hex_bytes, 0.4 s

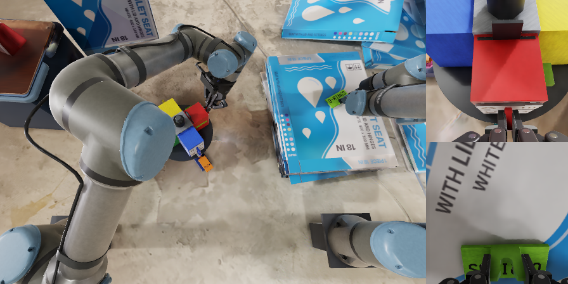R 573 793 474, -11 97 22, -87 1 -49, 34. L -12 793 426, -42 86 -30, -57 1 82, 9. Camera 945, 1 94 33, 100 -1 0

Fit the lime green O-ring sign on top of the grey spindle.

800800800800800800FFF7FC7F97FD7FC7FA7FAB45
